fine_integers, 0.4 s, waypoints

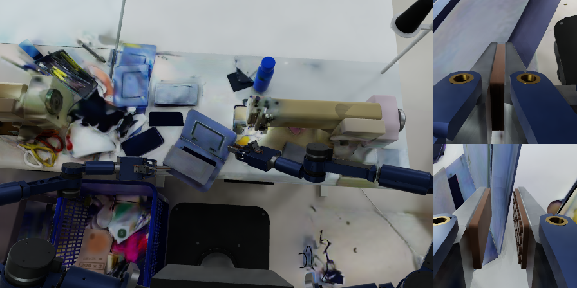R 429 -31 77, 37 72 -59, 57 -67 -47, 15. L 350 220 20, 14 -83 -54, -97 0 -26, 0. Camera 144 20 1174, 26 1 -97, 5 -100 0
42932,-3062,7705,-22489,-5497,-7729,1469,34973,22029,2049,15681,-18072,11184,0

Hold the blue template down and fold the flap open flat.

44311,-3717,6293,-22692,-2883,-6787,1816,34977,22027,2055,15680,-18073,11186,0
